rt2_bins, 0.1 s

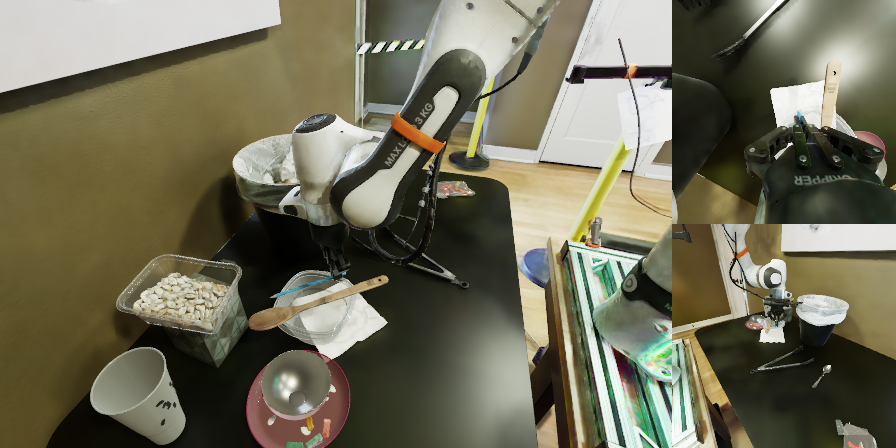R 563 74 104, -5 -6 -100, -71 70 0, 6. Camera 349 532 630, 33 -72 -61, -92 -40 -3

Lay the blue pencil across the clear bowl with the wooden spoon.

0 128 128 128 128 128 128 255
